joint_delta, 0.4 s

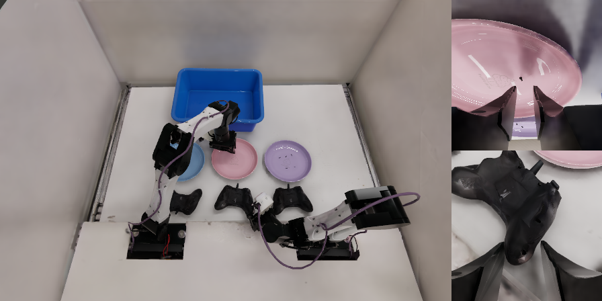R joints 97 77 10 34 52 27, 91 -42 38, 72 60 -35, 64 -77 0, 42. L joints -32 126 101 -64 3 -111, 351 37 37, -1 -5 -100, 98 -19 0, 23. Camera -175 39 967, 49 2 -87, 3 -100 -1

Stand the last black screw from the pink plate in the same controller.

R500500500500500500497 L505506470534502511501
